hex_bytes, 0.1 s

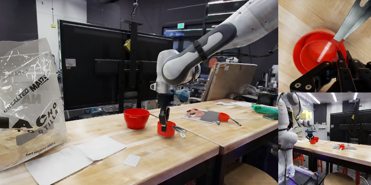R 127 284 701, 3 100 2, -34 3 -94, 8. Camera 330, 1 17 99, 100 -4 0

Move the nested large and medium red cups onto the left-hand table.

805801806800800800FED
